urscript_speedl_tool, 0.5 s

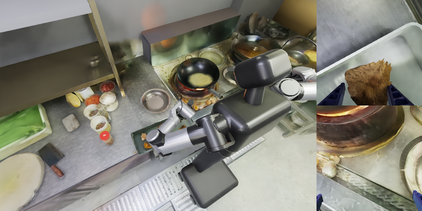R 767 857 806, -69 57 44, 54 0 84, 103. L 161 991 531, 1 94 35, 100 0 -3, 49. Camera 1048, 0 84 55, 100 0 0

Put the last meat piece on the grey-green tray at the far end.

speedl(in_tool([0.000, 0.000, 0.000, 0.00, 0.00, 0.00]), a=5) # right
rq_move(0) # right
speedl(in_tool([-0.019, 0.000, 0.052, 0.00, 0.00, 0.00]), a=5) # left
rq_move(101) # left
